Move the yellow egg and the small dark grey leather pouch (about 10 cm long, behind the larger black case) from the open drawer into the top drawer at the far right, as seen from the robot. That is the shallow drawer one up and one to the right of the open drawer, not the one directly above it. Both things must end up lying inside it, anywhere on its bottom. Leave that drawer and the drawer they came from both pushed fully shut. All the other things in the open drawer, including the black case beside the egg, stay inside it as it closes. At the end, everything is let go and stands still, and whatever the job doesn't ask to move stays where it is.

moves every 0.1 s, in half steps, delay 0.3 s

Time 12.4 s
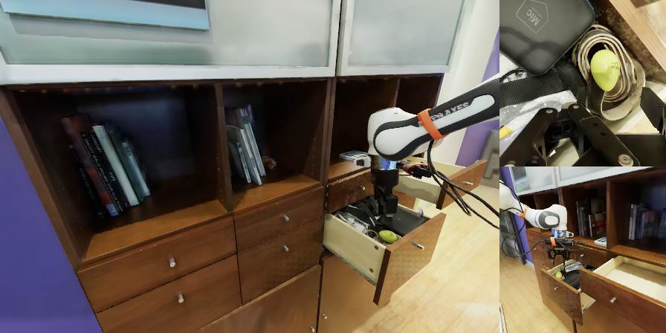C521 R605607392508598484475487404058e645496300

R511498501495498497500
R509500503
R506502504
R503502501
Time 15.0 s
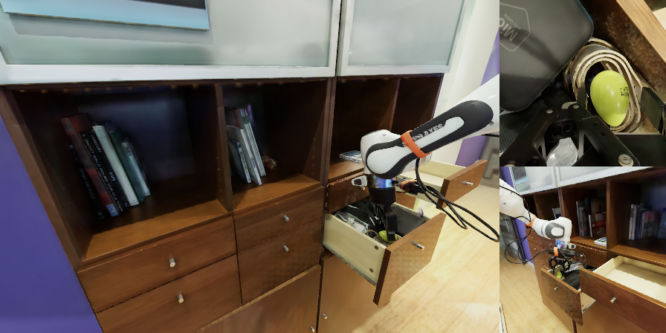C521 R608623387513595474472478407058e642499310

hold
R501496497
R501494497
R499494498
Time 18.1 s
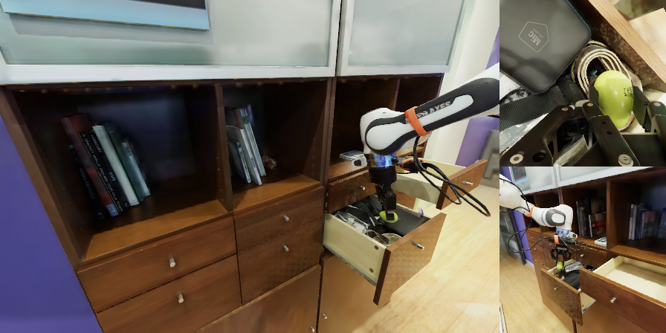C521 R609605392515596475469480407036e643498306

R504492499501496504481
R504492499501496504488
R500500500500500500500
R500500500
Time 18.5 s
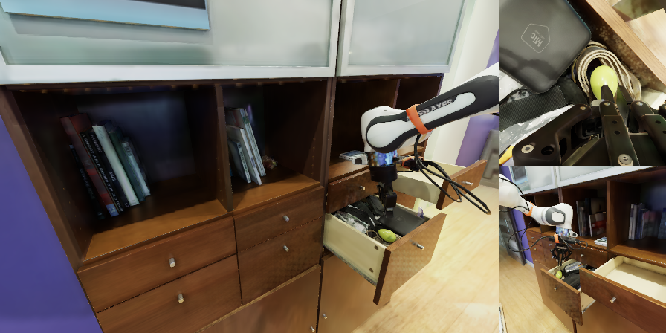C521 R609605392515596475469480407002e644498306

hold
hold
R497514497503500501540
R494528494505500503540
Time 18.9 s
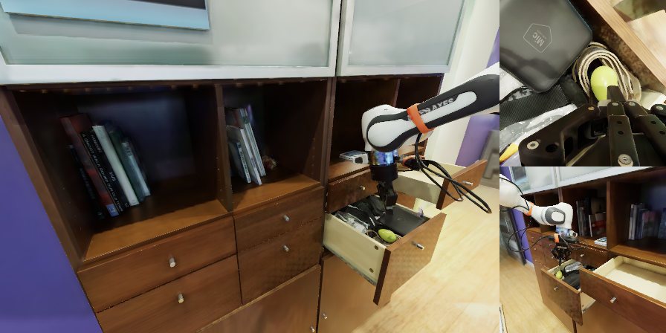C521 R609604392514596475470480407000e644498306

R492540490508500504540
R488548489511500507540
R485552488511502507536
R485552486511502507526
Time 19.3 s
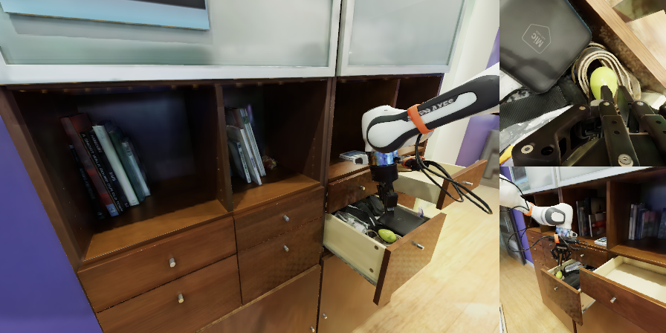C521 R610606392514596475470480407022e644498306

R486554484511502507517
R486556484511502507508
R488556483508502506500
R491556484506504504500
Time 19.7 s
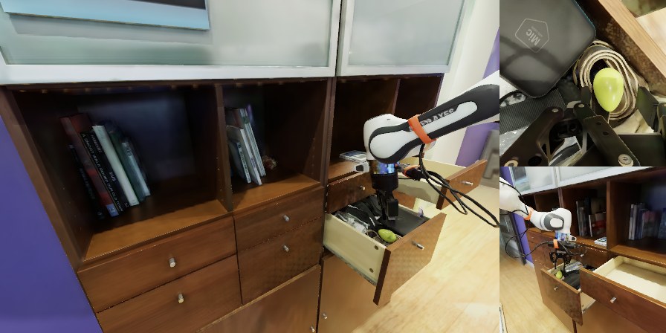C521 R609613391513597478471483406058e644498305

R492550488506504504500
R491546490506504504500
R488536496506504504500
R487526500503504503500
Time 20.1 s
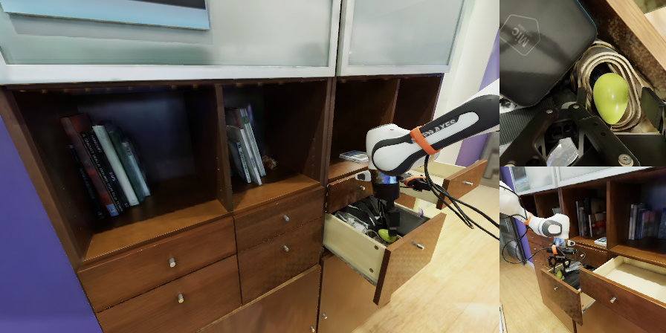C521 R610620388512597480472484405058e644498305

R486518502503504503500
R485514505503504503500
R485512505503504503500
R485512505503504503500
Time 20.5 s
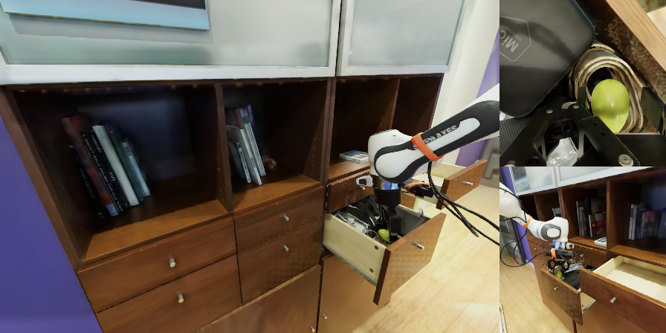C521 R610623387512597480472484405058e644498306

R486512502
R489510499
R491506499
R496502499
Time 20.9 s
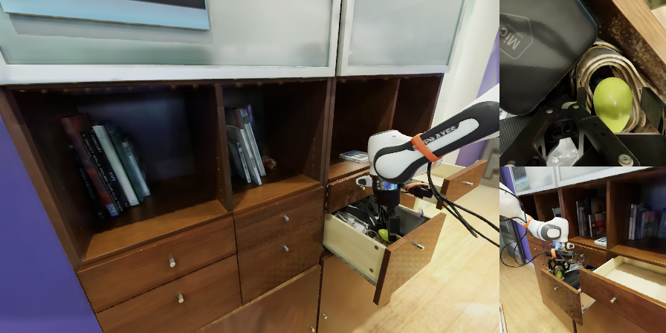C521 R609624388511598481471485405058e644498306

hold
hold
hold
R500498500500500500460
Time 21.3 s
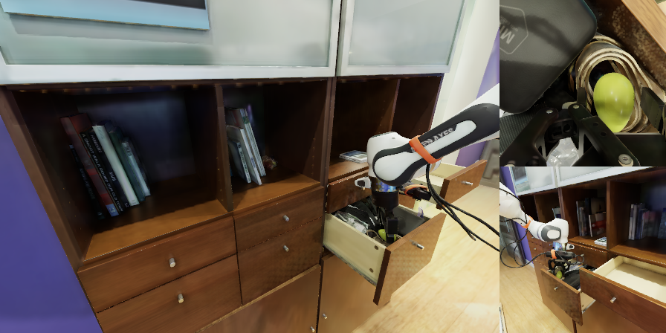C521 R608625388510598481471485406058e643498307

R500498500500500500460
R502498499500500500460
R503498495499500498460
R504500494499500498463
R504500494499500498463
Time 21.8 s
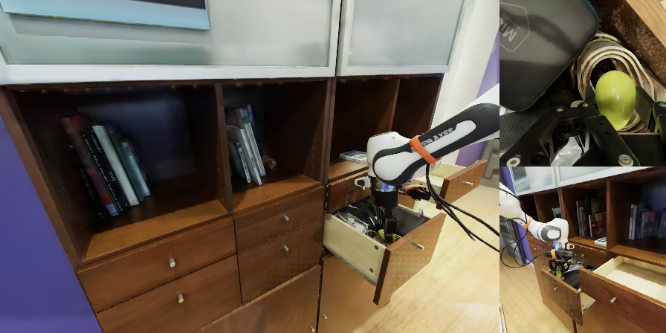C521 R608625389510598482471486406037e643498307

R504500494499500498463
R504500494
R504500494
R504500494
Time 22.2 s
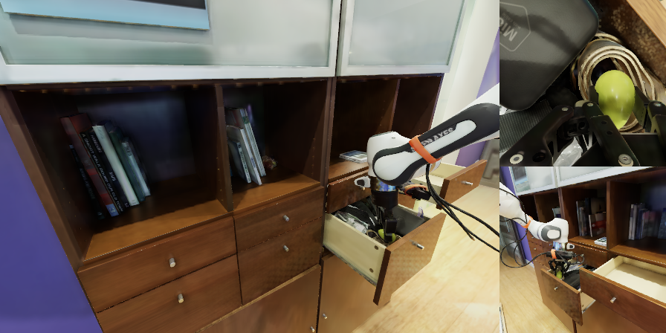C521 R608625388510598482470485406037e643498306

R504500494
R502476499
R501454504
R502418514
R502388527
R504382537
R506390538
R506424532
R506456525
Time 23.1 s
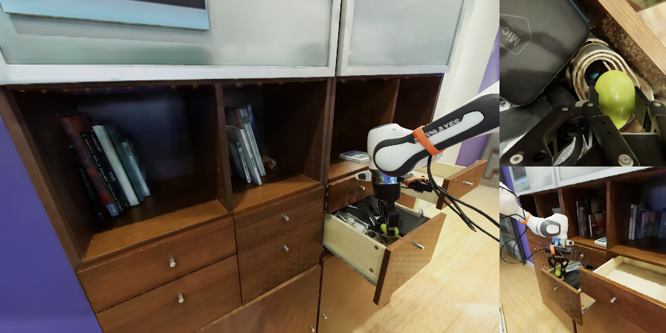C521 R608614388511598481470485406037e645497303

R507480521
R506490519
R504490520
R504492520
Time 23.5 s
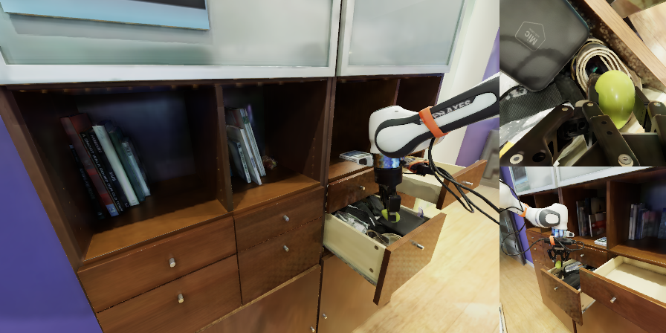C521 R609606390511598482469486406037e646496299

R501494516
R499498511
R498502507
R499504503
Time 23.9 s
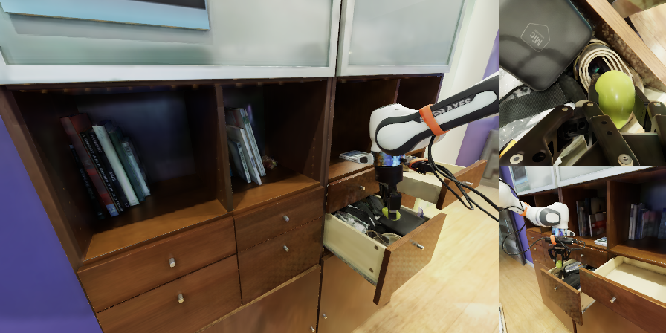C521 R609604392511598482470486406037e646496300

hold
hold
hold
hold
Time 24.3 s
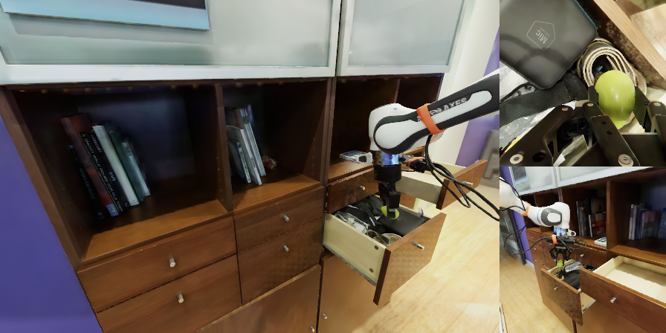C521 R609605393511598482470485406037e645497301

hold
R515486512503506501490
R530472526503510503490
R555450553507520502490
R576432570509526503490
R594418587511532503490
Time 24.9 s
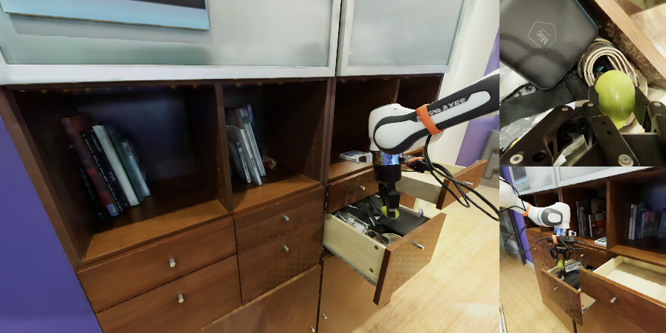C521 R611604394510598482469486406037e646497302

R603412595511536503490
R610416598511540503490
R612424604511542503490
R617442607511542503490
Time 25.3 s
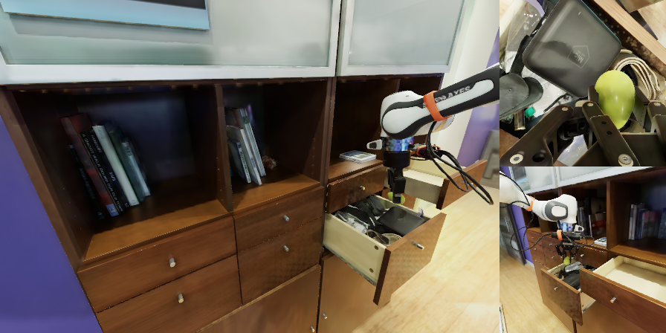C521 R624593406506599486457490410037e648497303

R618458609511544503490
R622476609509544503490
R626486608510544505490
R629496609510544505490
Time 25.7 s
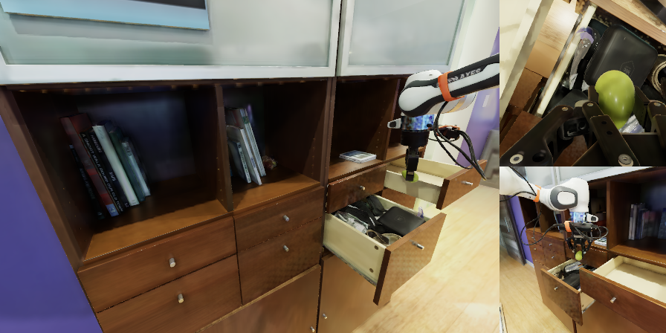C521 R643581420503600493440496420037e650498307

R631502610510542505490
R616540603510538505490
R601578595509534503490
R560616573509524501490
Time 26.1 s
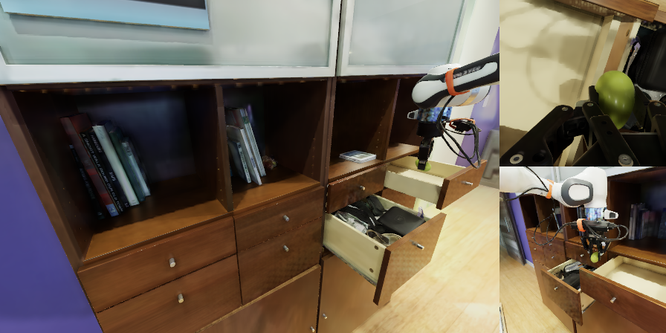C521 R665579433500600498426498433037e653501316

R528640552506516500490
R502626533504510501490
R491604518504508501490
R489572510506506500490
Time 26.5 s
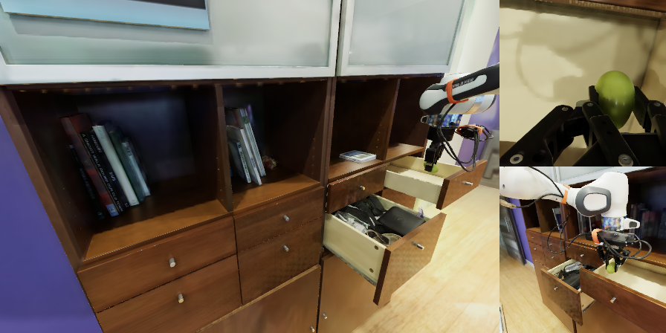C521 R679591443498600500418499442037e655505326

R489550506506506500490
R489528504506506500490
R487516504507506502490
R487510506507504502490
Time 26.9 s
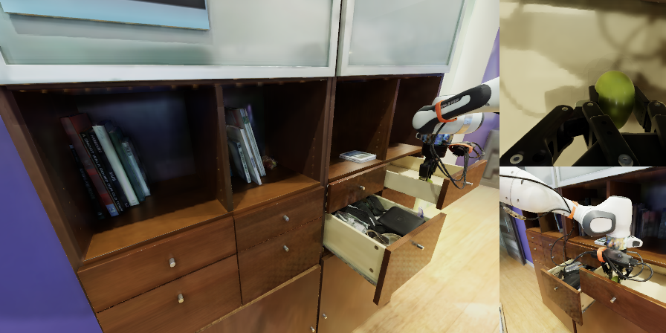C521 R679605445499600500418499443037e656508331

R487508506506504500490
R489508504506504500490
R489508504506504500490
R488508502
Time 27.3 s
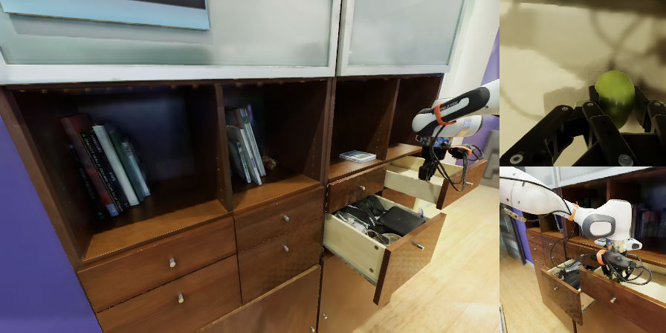C521 R679606445498600500417499444037e656508331

R489504497
R491504497
R492504494
R494504494
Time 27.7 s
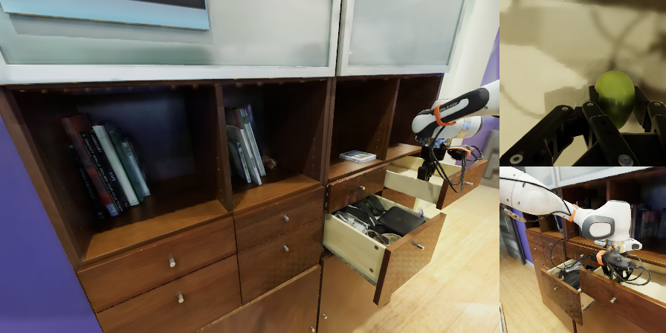C521 R679606446498600502417500444037e656508331

R496504493
R498504494
R499504496
R501504497
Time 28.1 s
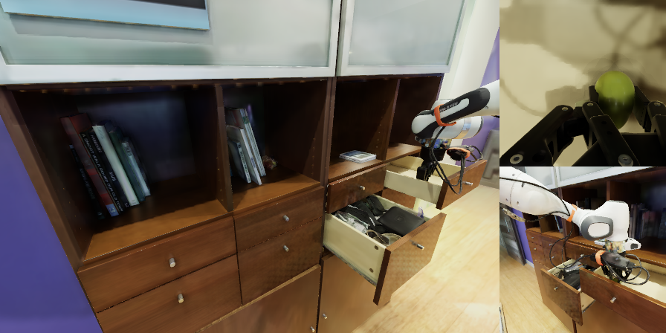C521 R678606446498600503417500445037e655508331

R501504497
R501504497
R501504497
R501504497
R501504497
R501504497
R501504497
R501504497
R501504497498500501538
R501504497498500501538
R501504497498500501538
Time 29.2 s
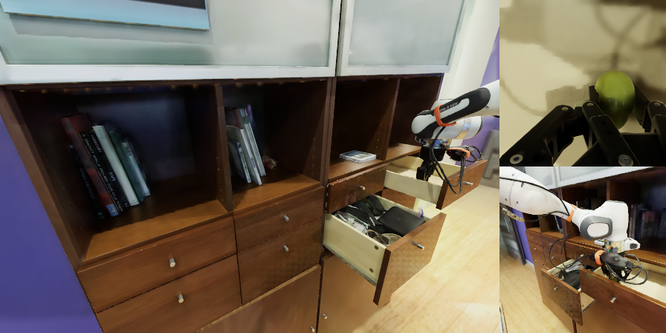C521 R677606445498600503417500445037e655508330

R504494505500500500529
R504482513502500499520
R503480516504500499511
R502482514
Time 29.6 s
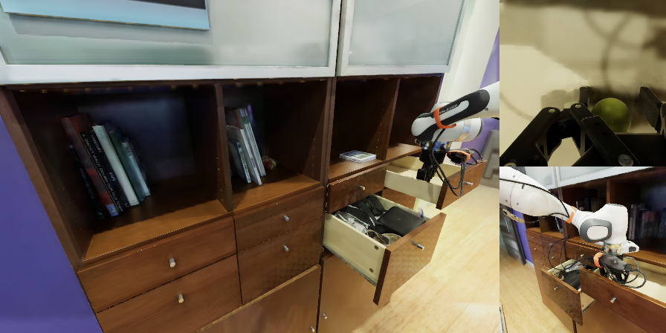C521 R677609443498600501416499445064e655508330

R501486508
R501492504
hold
hold
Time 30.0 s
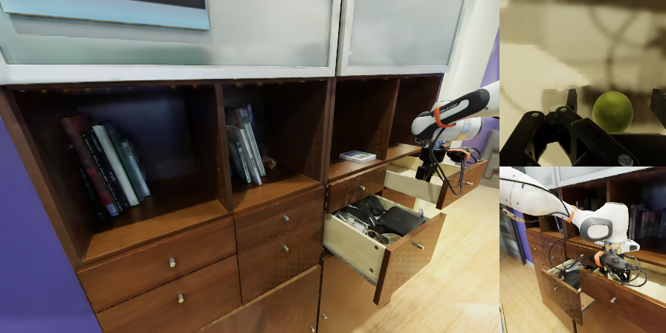C521 R678607445498600503416500445075e655508331

hold
hold
hold
R499474498
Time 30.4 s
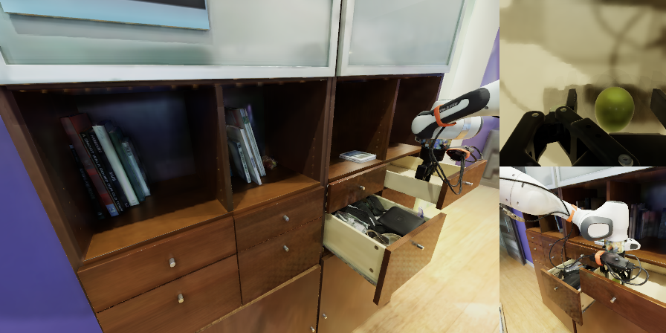C521 R678607445498600503416500445075e655508331

R497448499501502502500
R492404496505506503500
R489368493508510506500
R446370471516522511500
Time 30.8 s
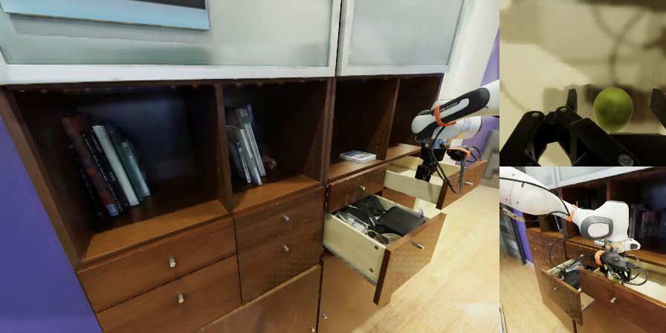C521 R677605445498600502416500445075e655507329

R406386451522532516500
R363430429528540520500
R338470412531542523500
R330502405535544524500
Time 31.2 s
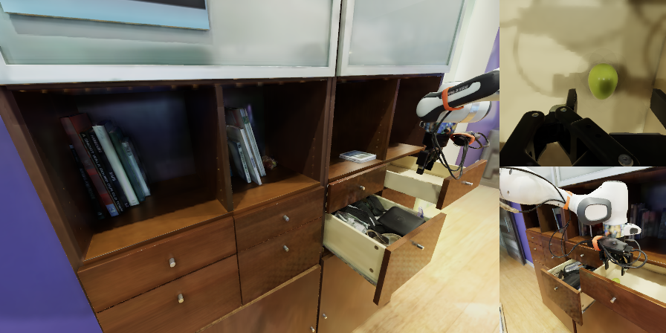C521 R673587445495599509412500453075e655503321

R330520398537546524500
R345554406535544522500
R359584418533542518500
R400616445526530515500
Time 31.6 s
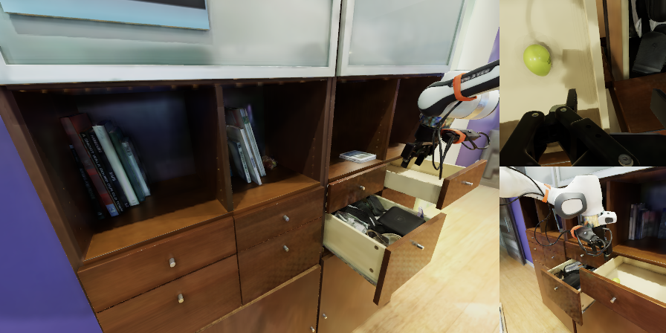C521 R648582437487596525404494473075e652497305

R436638471518522509500
R472626492512512504500
R493606511509508501500
R497566518506504500500
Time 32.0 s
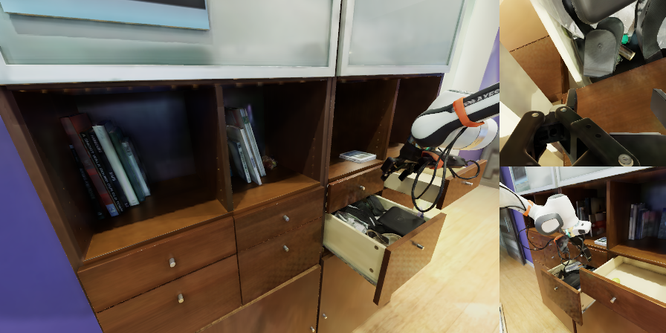C521 R629596428485591538401488488075e651496296

R497534516506500500500
R496510512506498500500
R495498510508498499500
R496494508508496499500
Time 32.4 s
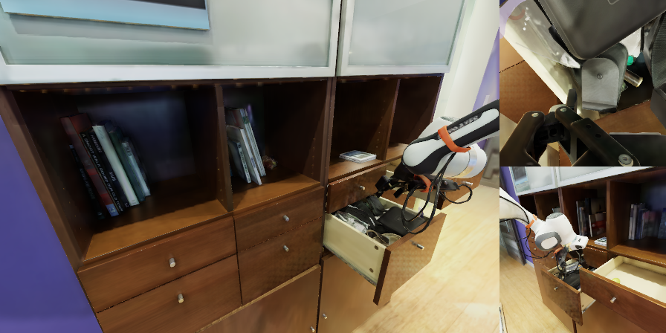C521 R628609428486591540401488493075e650496301

R496496508508496499500
R497500503506496498500
hold
R499506498
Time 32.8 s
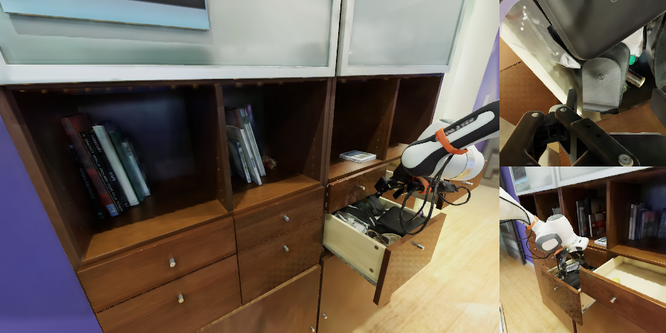C521 R628609429485590541401487492075e649497302

R501506497
R504504499
hold
hold
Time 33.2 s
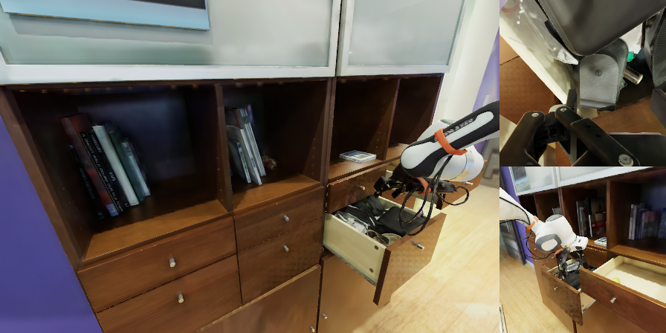C521 R627609429485589543401488491075e649497302

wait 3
R499518511501500497500
R495538523503498495500
R491558530502498493500
R489572537500496494500
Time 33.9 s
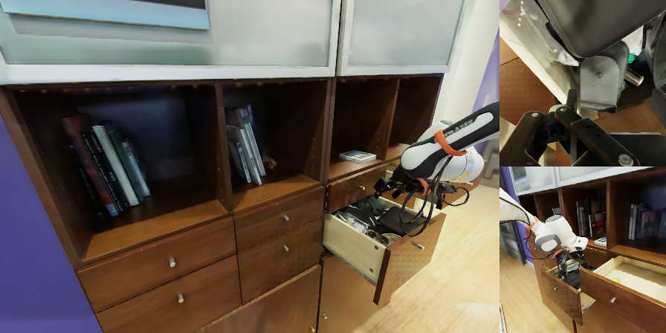C521 R628609429485589543401488491075e649497304

R490566539
R490554539
R491540537
R490532535
